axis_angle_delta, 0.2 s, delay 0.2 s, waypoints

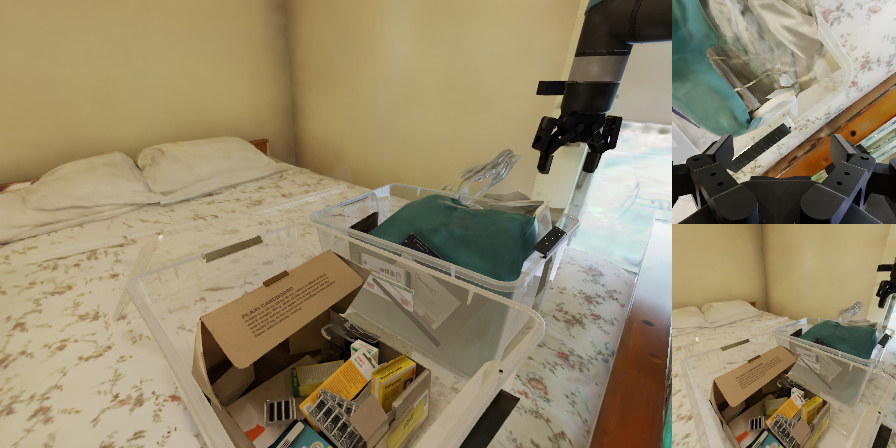R 348 26 389, 1 0 -100, -61 -80 -1, 85. Camera 187 765 561, 68 -60 -42, -67 -74 -1

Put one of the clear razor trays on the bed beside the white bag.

position: 7.5 12.5 0.7; rotation: -0.08 -0.04 1.00 14.1
